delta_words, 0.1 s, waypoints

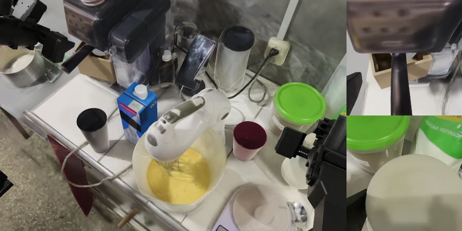R 341 614 327, 35 68 64, 88 -1 -48, 73. L -290 499 580, 44 64 63, 82 1 -58, 86. Camera 789, 0 82 57, 100 0 0

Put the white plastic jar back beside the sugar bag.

R up 1 away 1 tipaway 0 close 13 L right 0 tipaway 0
